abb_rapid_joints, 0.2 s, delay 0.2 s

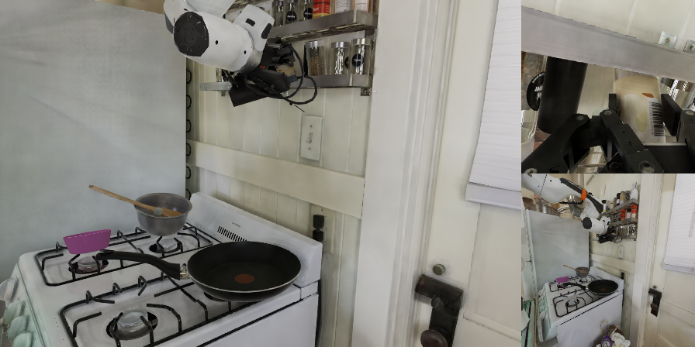R joints 33 -8 -30 -115 132 157 -155, 707 39 561, 94 34 -3, -34 90 -26, 43. Camera 77 -629 456, 64 75 -19, 76 -65 4
MoveAbsJ [32.9,-7.8,-30.1,-115.4,131.9,157.5,-155.1], vmax, fine, tool0;
g_MoveTo 43.2;

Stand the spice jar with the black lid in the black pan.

MoveAbsJ [37.0,-22.3,-27.0,-120.9,110.9,171.7,-136.2], vmax, fine, tool0;
g_MoveTo 3.4;
